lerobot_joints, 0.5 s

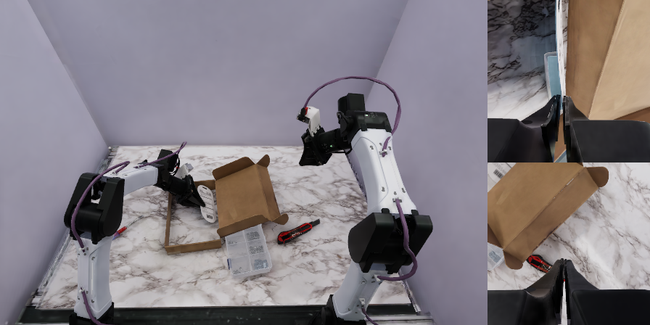R joints -4 102 115 -73 -38 -46, 395 -246 294, 42 60 -68, 80 -60 -2, 0. L joints -13 125 89 -31 41 -33, 408 90 54, 12 -70 -70, 14 -69 71, 2. Camera -126 -44 816, 70 -3 -71, -2 -100 2
{"right_j1.pos": -3.6, "right_j2.pos": 101.7, "right_j3.pos": 115.2, "right_j4.pos": -72.7, "right_j5.pos": -38.3, "right_j6.pos": -46.2, "right_grip.pos": 0, "left_j1.pos": -12.9, "left_j2.pos": 125.3, "left_j3.pos": 88.5, "left_j4.pos": -30.7, "left_j5.pos": 41.3, "left_j6.pos": -32.6, "left_grip.pos": 2}

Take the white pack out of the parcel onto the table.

{"right_j1.pos": -3.6, "right_j2.pos": 101.7, "right_j3.pos": 115.2, "right_j4.pos": -72.7, "right_j5.pos": -38.3, "right_j6.pos": -46.2, "right_grip.pos": 0, "left_j1.pos": -12.5, "left_j2.pos": 124.7, "left_j3.pos": 88.3, "left_j4.pos": -31.5, "left_j5.pos": 41.2, "left_j6.pos": -32.5, "left_grip.pos": 0}
